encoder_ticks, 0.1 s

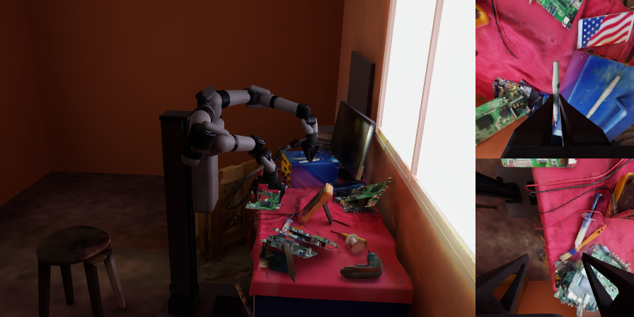R joints -74 77 -80 -144 5 56 -62, 330 -181 125, -3 0 -100, 100 -1 -3, 89. L joints -77 53 -67 -89 -8 -32 -79, 503 191 174, 0 -2 -100, -54 84 -2, 10. Torso joints 569. Base. Camera 420 -1749 876, -13 93 -34, 99 14 0
1210,2929,1137,411,2107,2683,1337,89,1168,2655,1281,1038,1960,1688,1153,10,569,0,0,2048

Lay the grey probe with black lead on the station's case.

1210,2929,1137,411,2107,2683,1337,89,1176,2678,1314,1079,1938,1541,1151,4,569,0,0,2048
